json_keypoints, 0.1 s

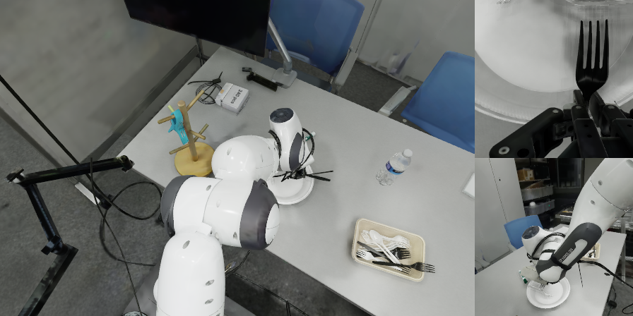R 696 26 38, 11 -32 -94, 99 14 7, 13. Camera 120 -36 1068, 43 26 -87, 51 -86 0
{"arm": {"points": [682.7, 64.1, 151.4, 679.9, 24.0, 37.2, 712.5, 28.4, 39.6]}}

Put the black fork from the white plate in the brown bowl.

{"arm": {"points": [677.3, 35.6, 203.8, 678.7, 0.6, 88.6, 698.5, 3.6, 89.7]}}
